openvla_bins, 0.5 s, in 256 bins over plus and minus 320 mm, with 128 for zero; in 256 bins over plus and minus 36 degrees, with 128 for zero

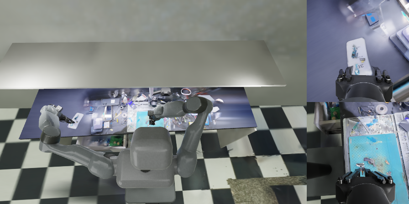R -32 198 1377, -28 43 86, 5 -89 46, 15. L -743 173 1372, 9 32 94, 87 44 -23, 60. Camera 1355, -1 -47 -88

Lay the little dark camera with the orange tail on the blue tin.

128 128 128 128 128 128 31 128 128 128 128 128 128 171
